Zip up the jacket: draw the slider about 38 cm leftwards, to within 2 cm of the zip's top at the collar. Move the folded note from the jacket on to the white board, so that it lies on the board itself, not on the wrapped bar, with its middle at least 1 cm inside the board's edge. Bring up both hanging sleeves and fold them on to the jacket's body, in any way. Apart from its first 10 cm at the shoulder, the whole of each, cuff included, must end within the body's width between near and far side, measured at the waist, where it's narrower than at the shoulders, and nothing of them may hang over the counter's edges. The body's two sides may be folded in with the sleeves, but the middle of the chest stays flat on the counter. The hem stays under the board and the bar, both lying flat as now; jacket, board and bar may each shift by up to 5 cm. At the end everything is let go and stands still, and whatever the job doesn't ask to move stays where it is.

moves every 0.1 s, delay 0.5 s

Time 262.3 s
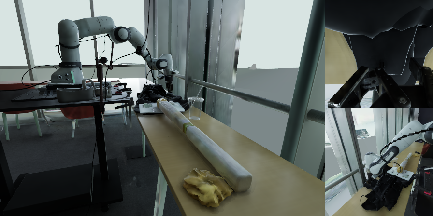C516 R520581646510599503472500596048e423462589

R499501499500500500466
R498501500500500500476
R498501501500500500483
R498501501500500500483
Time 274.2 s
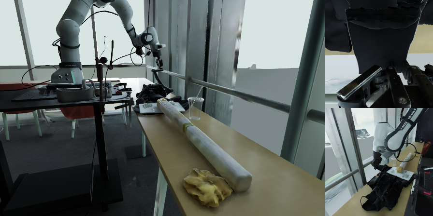C516 R500528640527596508472499596018e400402582

R470521489499499502490
R474522490498499503490
R478524492498499503490
R482525493499499503490
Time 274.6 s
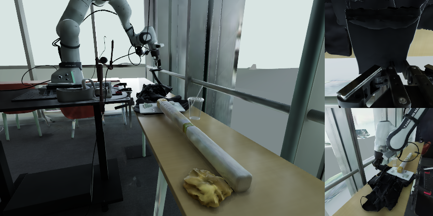C516 R493528638525597508473499596018e398400581

R486526494
R489525495499499502490
R491524496
R494516497
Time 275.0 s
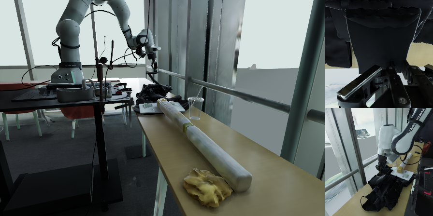C516 R486535636521598507473500596018e398400582

R496514497500499501490
R496512498
R497512498
R498510498500500501490
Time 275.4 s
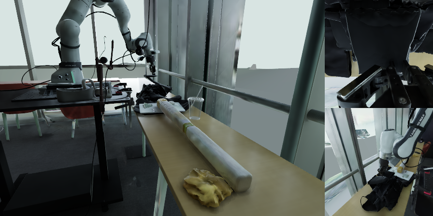C516 R483542635519598505473500596018e399402583

R498510498
R498510498
R499511498500500501490
R499512499
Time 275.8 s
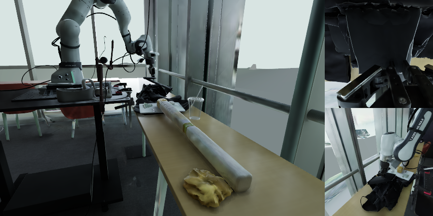C516 R482545635518598505472500596018e400404584

R500510499
R501507499
R502505499
R502503500
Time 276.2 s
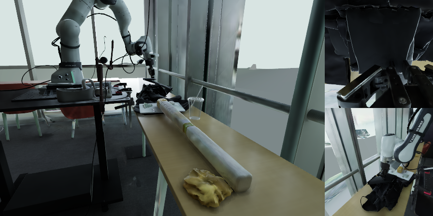C516 R481547635517598505472500596018e401405585

R502502500
R502502500
R502502500
R501502500
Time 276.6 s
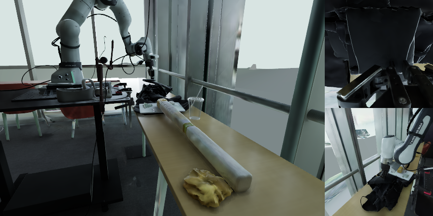C516 R480549634517598504472501596018e402405585

hold
hold
hold
hold
hold
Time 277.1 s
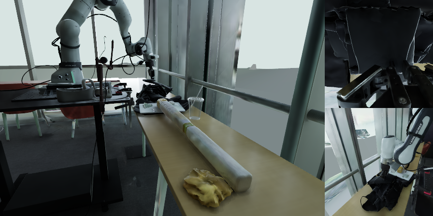C516 R481549634517598504473500596018e402406585

R496501499501499499490
R493502498501499498490
R492502497
R489504497500499498490
R489505497500499497490
R489505497
R489506497
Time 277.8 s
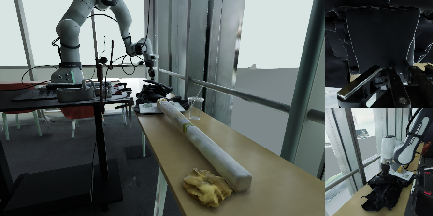C516 R481550634517598505473500596018e402406585

R489507497499499498490
R491506498
R491505498
R492503498
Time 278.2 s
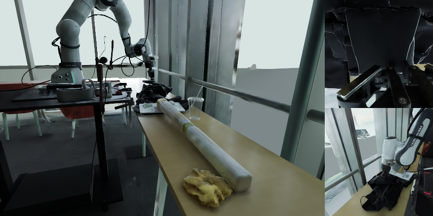C516 R480552634519598507473499596018e402407585

R492502498
R492501499
R492501499
R493501499
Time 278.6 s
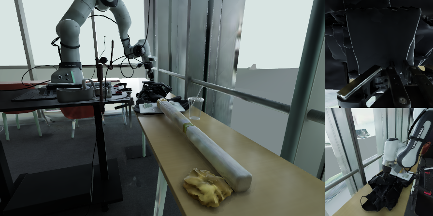C516 R479553634520598507472499596018e402407586

R494500499
R496499499
R497499499
R498499499
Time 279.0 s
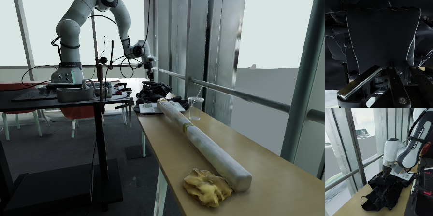C516 R479554634520598507472499596018e402407587

R499498499
R499498499
R499498499
hold
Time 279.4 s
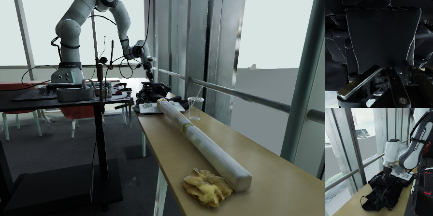C516 R478554633521598506472500596018e401407588

hold
hold
hold
hold
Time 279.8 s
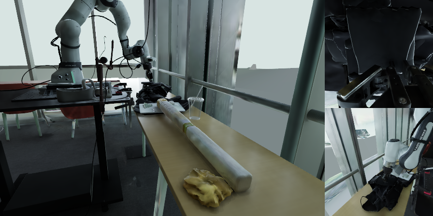C516 R477554633521598506472500596018e401407587

R501500500500500500523
R501500500500501500523
R501500500500501500523
R502499499501501500514
R503499497
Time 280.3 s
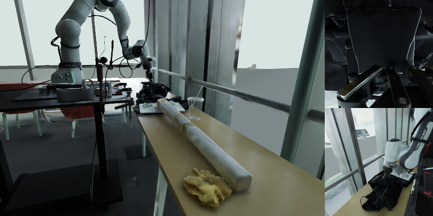C516 R477554633521598506472500596018e401407587

R504499495
R504499495
R504499496
R503499497
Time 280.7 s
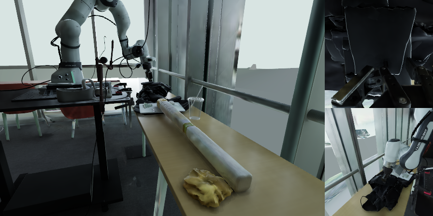C516 R476554634521598506470500595041e401407588

hold
hold
R499500502
R498501502
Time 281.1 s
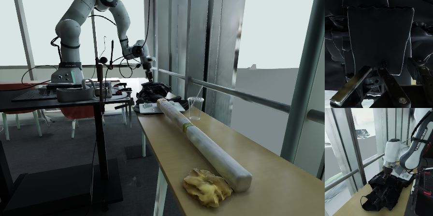C516 R477554633521598506471500596041e401407587

hold
hold
hold
R498492499
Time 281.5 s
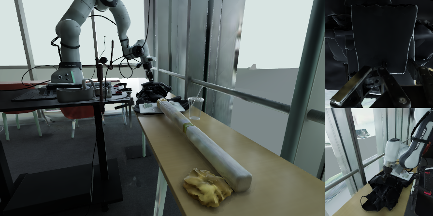C516 R477554633521598506472500596041e401407587

R496483498
R494474498
R492468497
R490461494498500502506
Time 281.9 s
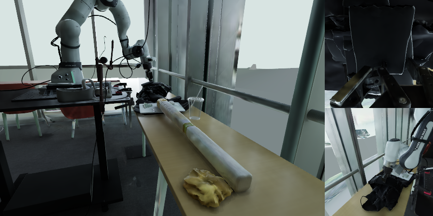C516 R477554633521598507472499596041e401406587

R487457491497500504506
R486449488496499506518
R485443485496499508513
R485439481496499509521
R485438478497499509512
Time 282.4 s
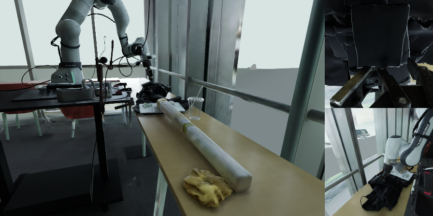C516 R477546633522597508473498596043e398402584

R485437475497499508515
R484437473497499507506
R483438471497499507509
R483438470498499507500
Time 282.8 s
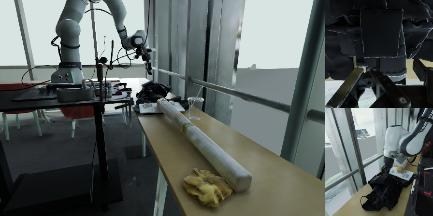C516 R474532631516599505473499596061e391393577

R484438469498500507509
R485438469498500506500
R486438469498500506508
R487438469498500506500
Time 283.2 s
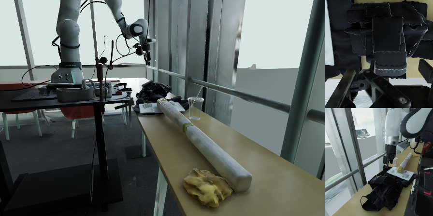C516 R471513624509600503472500596076e382385567

R492455478499500504500
R498472487
R501488494
R503498498
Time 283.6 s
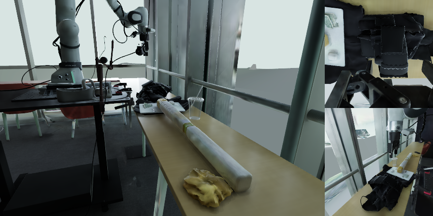C516 R467496616503600501472500596085e372380558

R504501498
R505500499
R505500500
R505499502
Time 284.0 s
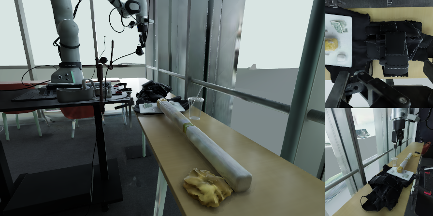C516 R464484611501600501472499596088e365378553

R504499503
R502499503
R501499502
hold
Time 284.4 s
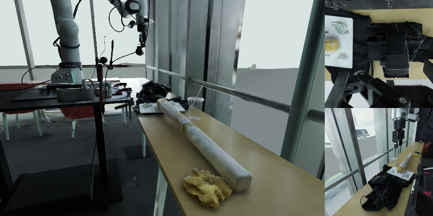C516 R464485609500600501472499596088e365378553

hold
hold
hold
hold
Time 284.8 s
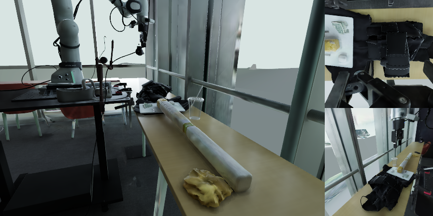C516 R465485610500600500472500596088e366379554

hold
hold
hold
hold
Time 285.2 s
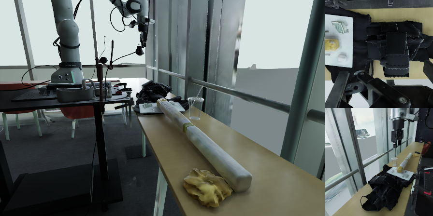C516 R465484610500600500472500596088e366379554

hold
hold
hold
hold
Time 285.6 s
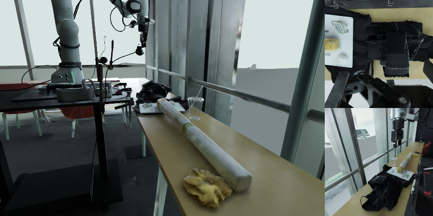C516 R465484610500600500472500596088e366379554

hold
hold
hold
hold
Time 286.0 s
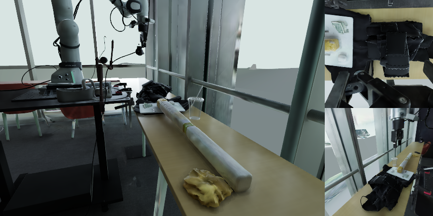C516 R465484610500600500472500596088e366379554

done
